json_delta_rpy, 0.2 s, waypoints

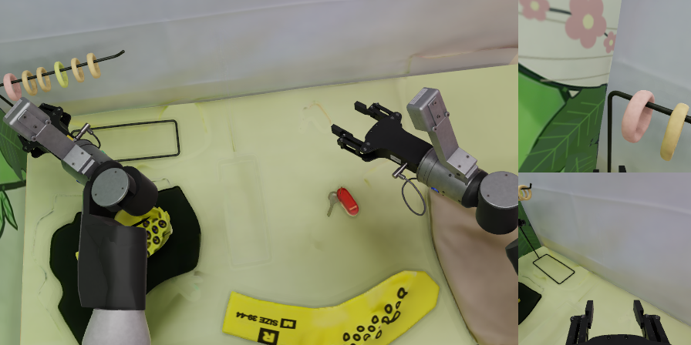R 520 -132 204, 69 64 -33, 65 -76 -10, 50. L 607 389 160, 69 65 -33, 71 -69 13, 24. Camera 141 59 1091, 33 -4 -94, -12 -99 0

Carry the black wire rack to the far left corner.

{"right": {"position": {"x": 0.0, "y": 0.2, "z": 0.2}, "rotation": {"roll": 0.0, "pitch": 0.0, "yaw": 0.1}}, "left": {"position": {"x": -4.6, "y": -4.4, "z": 2.2}, "rotation": {"roll": 0.0, "pitch": 0.0, "yaw": -0.5}, "grip": 0.44}}
